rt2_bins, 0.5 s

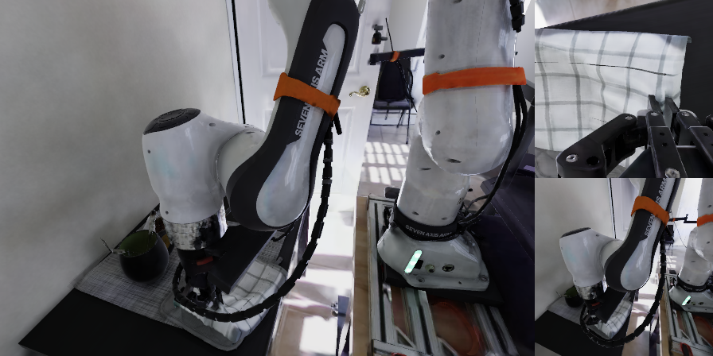R 369 279 106, -3 7 -100, 21 98 7, 10. Camera 175 506 552, 28 -79 -54, -95 -30 -4

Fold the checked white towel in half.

0 117 75 137 167 120 127 255
